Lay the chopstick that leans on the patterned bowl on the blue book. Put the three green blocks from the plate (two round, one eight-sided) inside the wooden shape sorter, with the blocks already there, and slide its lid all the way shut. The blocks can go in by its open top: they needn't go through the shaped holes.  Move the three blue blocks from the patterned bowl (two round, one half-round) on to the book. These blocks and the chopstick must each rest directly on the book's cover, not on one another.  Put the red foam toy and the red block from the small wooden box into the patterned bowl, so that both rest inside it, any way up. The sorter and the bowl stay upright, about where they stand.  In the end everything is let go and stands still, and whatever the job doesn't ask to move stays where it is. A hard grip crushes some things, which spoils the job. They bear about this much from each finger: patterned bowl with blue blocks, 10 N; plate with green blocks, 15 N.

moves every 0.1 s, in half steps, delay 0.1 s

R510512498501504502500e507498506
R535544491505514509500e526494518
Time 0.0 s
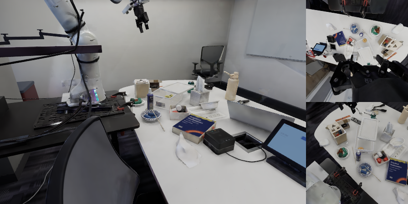C523 R484499568528595488454524585088e387431485

R574592476513530517500e558488535
R615650454521550526500e597484551
R646704423528570534500e638486559
R612662440521556528500e616490546
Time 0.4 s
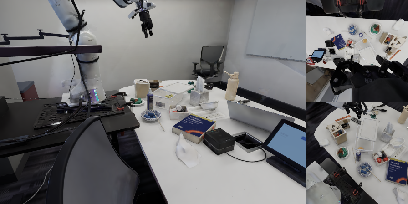C523 R494512564519598490466516593088e394430489

R612686417525568531500e640500536
R605710389529588532500e660512520
R576662409524570523500e619512510
R572696370523584526500e643526494
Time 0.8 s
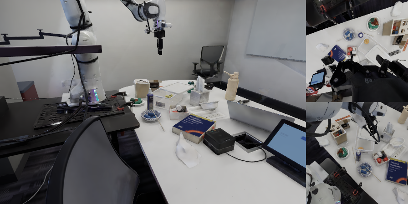C523 R512541548501600499500501600088e415429494

R556718339523602526500e656540472
R536666375518580519500e618534472
R516688346516590520500e631548450
R490698333515602522500e631562429
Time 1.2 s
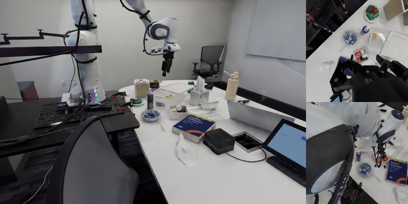C523 R521571525490599510541495591088e436434491

R461708320511608524500e629572412
R464650372506578517500e592558433
R454630391504570516500e575558433
R457600420502562512500e555548443
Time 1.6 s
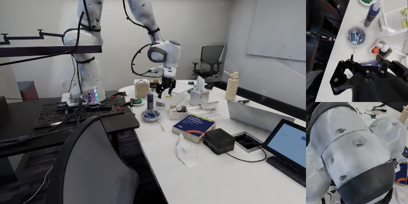C523 R516599499487597520578498562088e453443481

R462572440502550510500e537536456
R474542461500532506500e519520471
R489516483499518503500
R499500496500510500500
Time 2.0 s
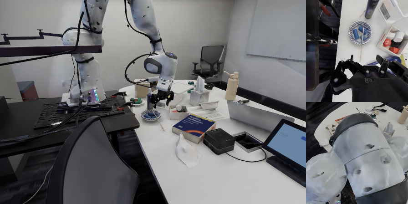C523 R510611490486596524590502544088e460449474

R503494501499508498500
R503492501499506498500
R501492502500506500500
R499494503
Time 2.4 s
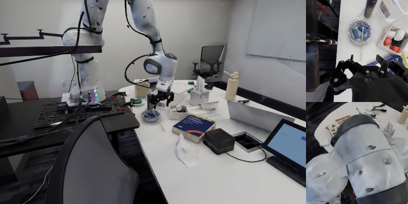C523 R511611490487596524591502542088e460449473

R498494501
R498494501
R497494499
R497494499
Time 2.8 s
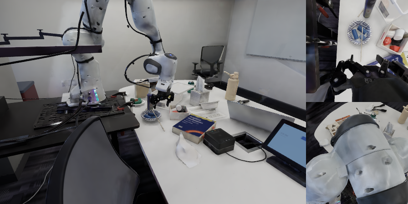C523 R511611490487596524591502541088e460449474

R497494499
R496496500
R496498500
hold
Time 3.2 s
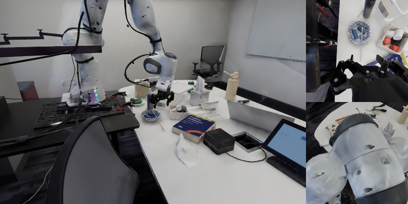C523 R511611490487596524591502541088e460449474

hold
hold
hold
R500518504500500500460
R498536507500500500460
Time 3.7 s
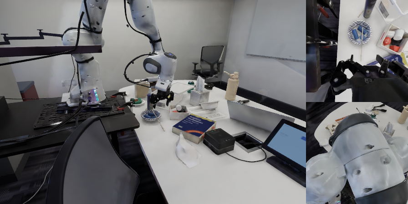C523 R510610490487596524591502541087e460449474

R496568512500500500460
R498596518500500500460
R498610522502500499462
R502616523501500497471
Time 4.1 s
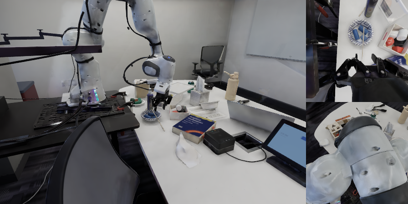C523 R508616491487596524592502540054e463452473

R509608522501500497481
R510598520501500497490
R513584517
R512574515
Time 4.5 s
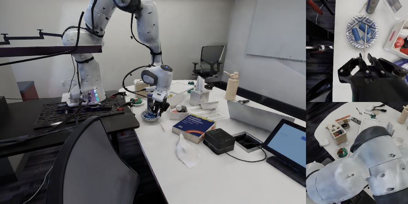C523 R506628494487596525592502539029e471462470

R513560512
R512550508
R513540506
R512532504
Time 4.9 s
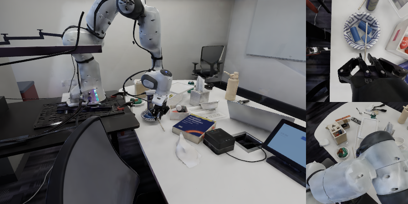C523 R506634496487596525593502538029e475467469

R511526502
R511524500497494499500
R509522501497494499500
R506522500
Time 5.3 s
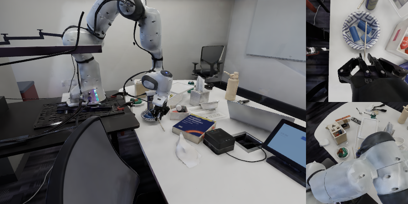C523 R507635496488596525592502538029e476469470

R503518497
R502512495
R500504496499500498471
R500498496500500500471
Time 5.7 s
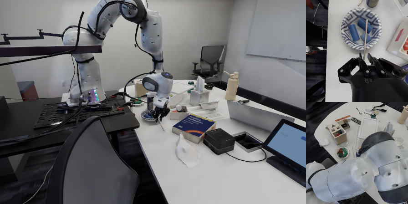C523 R508638496487596524592502540028e477471471

R499494498500500500473
R497494499500500500482
R498494501500500500492
R498494501
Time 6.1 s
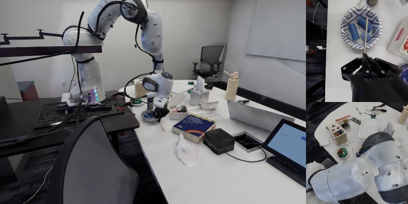C523 R508638496488596524592502540004e477471471

R498494501
R498494501
R498494501
R498494501
R498494501
R498494501
R496496501
R494496502
R494498502
R496498501
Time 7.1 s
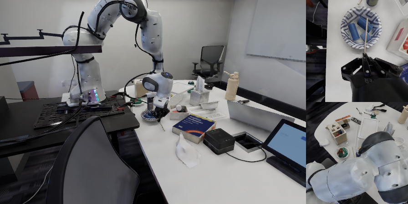C523 R508638496488596524592502540004e477471471

hold
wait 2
R501484502
R501468502
R502442499
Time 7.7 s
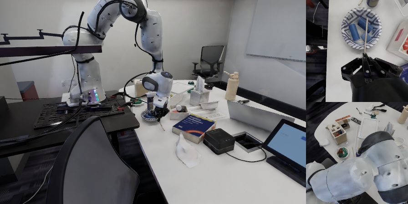C523 R508637496488596524591501541004e476470471

R504422499
R520410490499512503496
R538404481496524501496
R571426467493540498496
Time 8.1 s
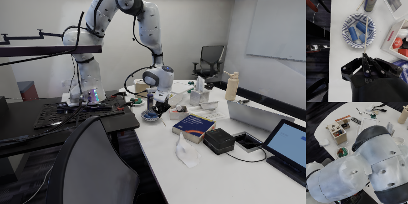C523 R511628495490597524592501539004e472463473

R596450455489552500496
R617480447485562501496
R634500447484570502496
R642514450484574502496
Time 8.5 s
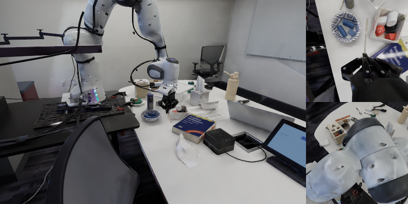C523 R524618488497598520599500514004e468457477

R642524452484574504496
R643534448483574506496
R643538443481574507496
R641540444482570509496
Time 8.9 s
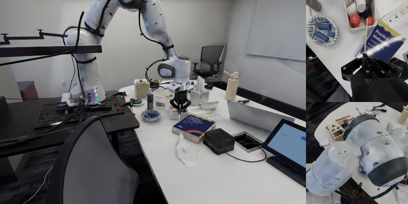C523 R543616481503599512597500476004e472461485

R639540445484564508496
R628544449486554508496
R618548451488546507496
R595562457490538508496
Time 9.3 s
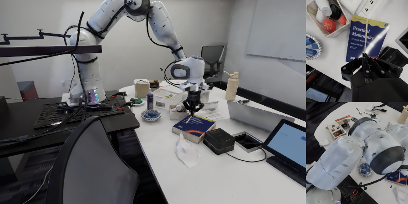C523 R561617474502600504584500446004e478471492

R574576465490530508496
R551582476491520505496
R535584485493510505496
R522572490495504504496
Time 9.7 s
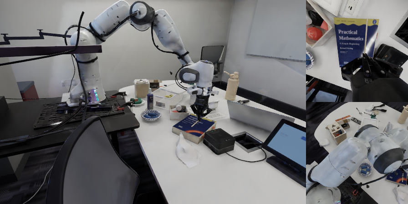C523 R570624470500600502576501435004e483481493

R516558492
R514540492
R512528491
R510522492
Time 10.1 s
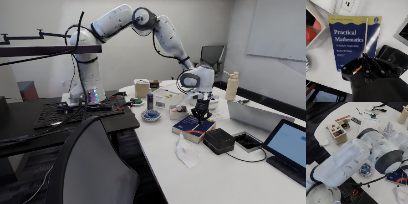C523 R571630470500600501575501434004e485487493

R507520491
R507520491
R505520492
R505520492
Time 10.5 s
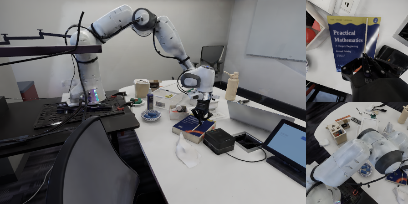C523 R571630470500600501575501434004e486488493

R504516494
R503510497498500501520
R502502499498500501520
R500496500500500500518
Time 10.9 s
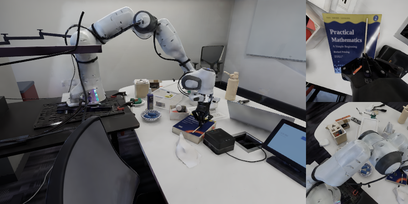C523 R572633469499600500575501434009e486491493

R500494500500500500510
R498496501
R496496501
R496496501
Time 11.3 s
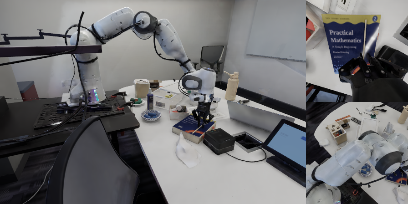C523 R573632469499600500575501434024e486491493

R496496501
R496496501
R496496501
R496496501
R496496501
R496496500
R496498500
R496496500
R496498500
R496498500
R496498500
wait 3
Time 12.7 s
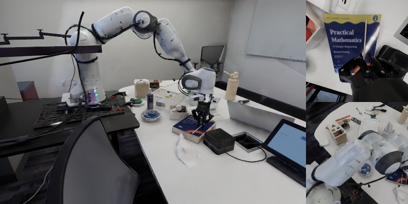C523 R572632469499600500575501433024e486491493

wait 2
R502484499
R502466499
R491442505
R481424512499496498500
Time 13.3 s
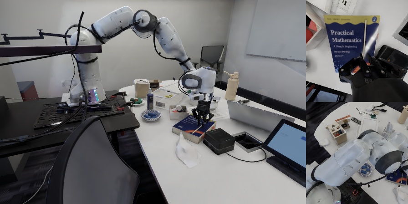C523 R572630469499600500574501433024e486489493

R449434530501492497540
R423450546503488497540
R388474564504480494540
R366490581507474491536
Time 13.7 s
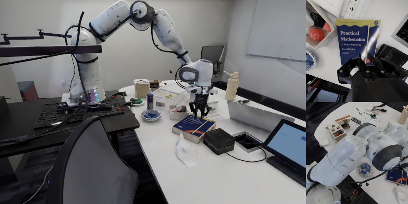C523 R567621474500600501576501435039e482478495

R350498589509470490527
R345496593513468489518
R346492591514466486510
R350488585514466486500
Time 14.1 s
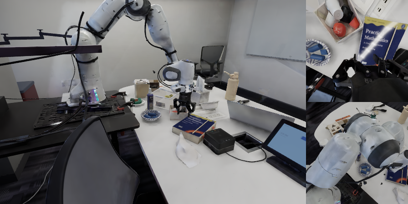C523 R545623489502600505585501447070e476468496

R355486579514468486500
R360486575514468486500
R369486571513470489500
R379490565511474489500
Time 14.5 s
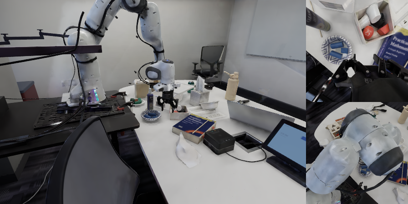C523 R521624504505599514593501462071e472461490

R397492556509478490500
R412494551509482490500
R435498542507488491500
R452504537506490493500
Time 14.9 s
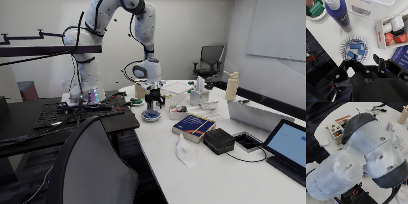C523 R502622514505598519596500474071e471460482

R473508530506494493500
R490508525506496493500
R506508515504498494500
R518508508504500494500
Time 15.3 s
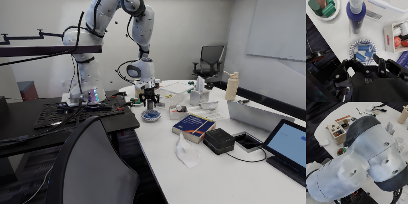C523 R493622519504598520598500478071e472461480

R524506506504502494500
R526506505504502494500
R526506505504502494500
R525506503504502494500
R522508502504502494500
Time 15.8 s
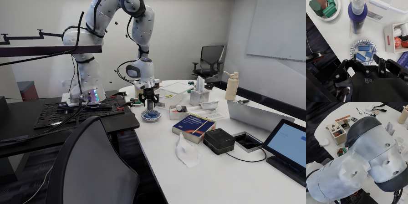C523 R493622519505598521598499478071e472462479

R519508504
R514508503
R508504503
R503502503
